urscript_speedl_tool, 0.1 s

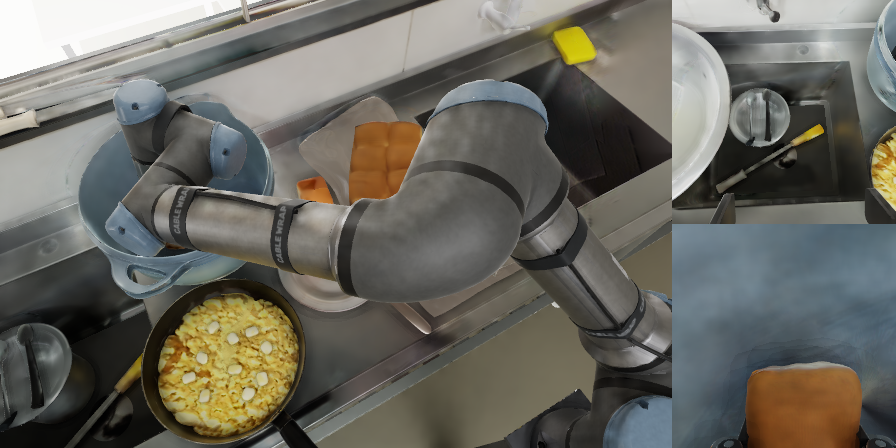R -314 743 436, -10 99 -13, 93 14 33, 59. L -462 366 10, -21 88 42, 89 -1 46, 88. Camera 798, 0 86 52, 100 0 0

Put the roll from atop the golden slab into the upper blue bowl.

speedl(in_tool([0.001, -0.001, 0.007, 0.00, 0.00, 0.00]), a=5) # right
rq_move(86) # right
speedl(in_tool([0.000, 0.000, 0.000, 0.00, 0.00, 0.00]), a=5) # left
rq_move(0) # left
